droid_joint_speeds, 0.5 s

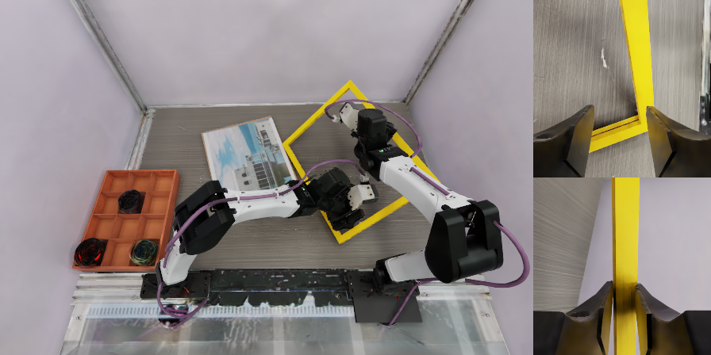R joints 13 83 56 1 38 -58, 415 -336 230, 83 -43 -35, 18 -39 90, 21. L joints -66 120 87 -6 19 7, 179 -219 97, 0 -80 -59, -99 -8 11, 51. Camera -115 14 859, 50 2 -87, 0 -100 -2

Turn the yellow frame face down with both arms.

[0.01, -0.01, 0.01, 0.00, 0.02, -0.02, 1.00, 0.00, 0.00, 0.00, 0.00, 0.00, 0.00, 0.43]
